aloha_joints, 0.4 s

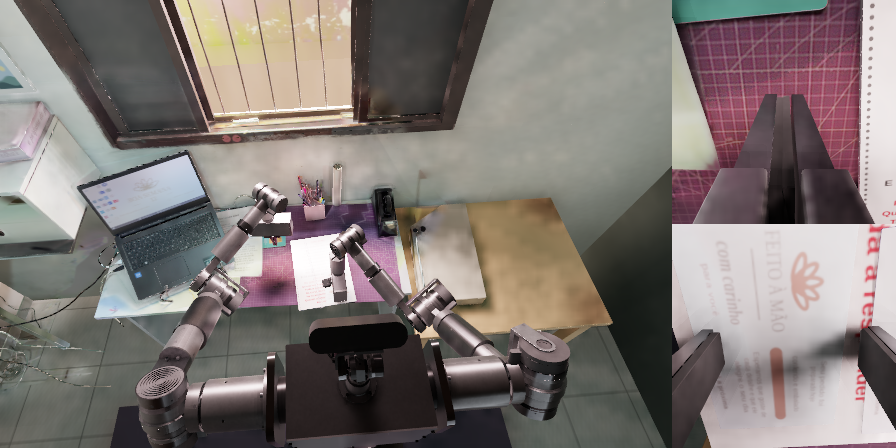R joints 148 -111 -120 -55 16 112 -53, 429 6 22, 0 1 -100, 100 4 0, 52. L joints -144 -93 136 -62 -36 104 -40, 613 227 92, 0 0 -100, -6 -100 0, 0. Camera -159 38 1314, 56 -3 -83, -8 -100 -2
[-2.521, -1.627, 2.382, -1.076, -0.629, 1.813, -0.690, 0.00, 2.577, -1.939, -2.086, -0.953, 0.278, 1.959, -0.924, 0.65]

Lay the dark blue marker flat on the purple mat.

[-2.505, -1.597, 2.412, -1.185, -0.612, 1.745, -0.562, 0.52, 2.611, -1.943, -2.066, -0.989, 0.286, 2.024, -0.916, 0.64]
